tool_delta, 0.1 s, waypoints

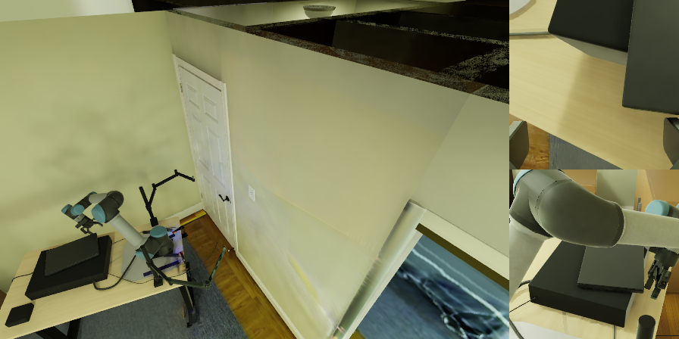R -1313 1666 1266, 52 85 -5, -70 39 -60, 85. Camera 1686, 0 63 78, 100 0 0

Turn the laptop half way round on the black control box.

R527497509498502503501
